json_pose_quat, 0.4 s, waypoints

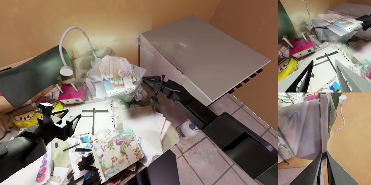R 563 -10 106, 44 90 3, 6 -7 100, 11. L 374 287 131, 80 -28 -53, -34 -94 -1, 58. Base. Camera 218 24 565, 50 -1 -86, -1 -100 1
{"right": {"position": [0.563, -0.010, 0.106], "rotation": [0.133, 0.186, 0.670, 0.706], "gripper": 0.011}, "left": {"position": [0.374, 0.287, 0.131], "rotation": [0.080, 0.862, -0.153, 0.477], "gripper": 0.058}, "base": [0.000, 0.000, 0.000]}

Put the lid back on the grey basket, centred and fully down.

{"right": {"position": [0.559, -0.007, 0.105], "rotation": [0.137, 0.174, 0.677, 0.702], "gripper": 0.000}, "left": {"gripper": 0.060}, "base": [0.000, 0.000, -0.001]}
